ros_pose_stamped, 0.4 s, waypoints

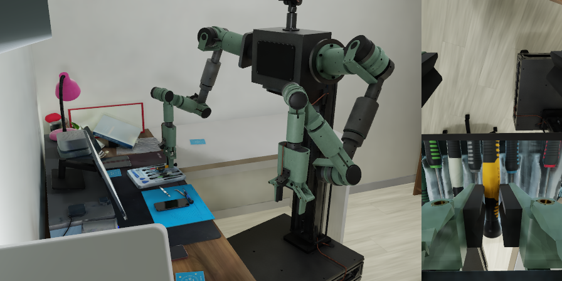R 382 -411 49, 1 0 -100, -17 -99 0, 11. L 497 448 229, 0 -1 -100, 0 -100 1, 75. Base. Camera 1368 1203 852, -57 -75 -34, -79 61 0
right_pose: {position: {x: 0.3825, y: -0.4109, z: 0.0486}, orientation: {x: 0.996, y: -0.086, z: 0.003, w: 0.002}}
right_gripper: {position: 0.0113}
left_pose: {position: {x: 0.4972, y: 0.4480, z: 0.2286}, orientation: {x: 1.000, y: 0.000, z: -0.002, w: 0.005}}
left_gripper: {position: 0.0754}
base: {forward: 0.0000, left: 0.0000, turn_left: 0.000}

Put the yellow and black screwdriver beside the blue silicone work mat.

right_pose: {position: {x: 0.3897, y: -0.4063, z: 0.0669}, orientation: {x: 0.996, y: -0.085, z: 0.005, w: 0.001}}
right_gripper: {position: 0.0000}
left_pose: {position: {x: 0.4974, y: 0.4478, z: 0.2286}, orientation: {x: 1.000, y: 0.000, z: -0.002, w: 0.005}}
base: {forward: -0.0003, left: -0.0001, turn_left: 0.001}
